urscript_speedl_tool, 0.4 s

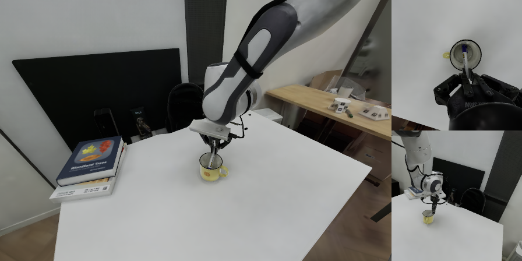R 71 431 466, 1 100 -1, -89 1 47, 15. Camera 537, -1 57 82, 100 2 0

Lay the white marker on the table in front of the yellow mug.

speedl(in_tool([-0.004, -0.070, -0.190, 0.00, 0.34, 0.01]), a=5)
rq_move(254)
